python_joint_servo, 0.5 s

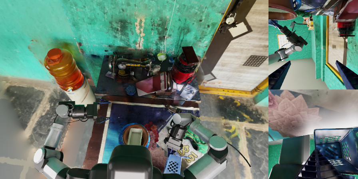R joints -73 -73 85 -92 -125 90 -42, 189 -257 122, -61 23 -75, -35 -94 0, 2. L joints -32 58 -11 -82 135 72 -11, 428 142 288, 17 -96 -24, 99 17 0, 103. Camera 25 -50 1274, 50 3 -87, 4 -100 -1
right.servo_j([-1.273, -1.282, 1.477, -1.603, -2.183, 1.565, -0.732])
right.gripper.move(0.002)
left.servo_j([-0.557, 1.018, -0.194, -1.432, 2.358, 1.259, -0.187])
left.gripper.move(0.103)

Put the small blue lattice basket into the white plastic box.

right.servo_j([-1.378, -1.470, 1.356, -1.856, -2.188, 1.564, -0.870])
right.gripper.move(0.000)
